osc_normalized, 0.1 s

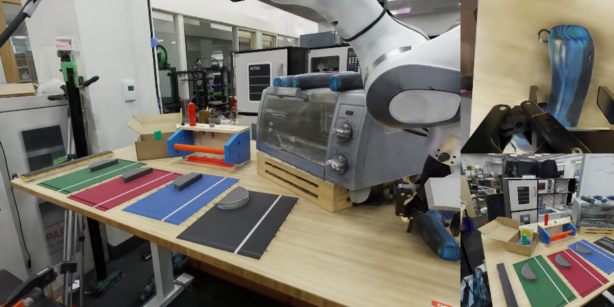R 551 -453 18, 34 10 -93, -28 96 0, 62. Camera -16 -410 305, 81 52 -28, 53 -85 -5

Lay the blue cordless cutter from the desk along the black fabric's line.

[0.000, 0.000, 0.000, 0.000, 0.000, 0.000, -0.39]
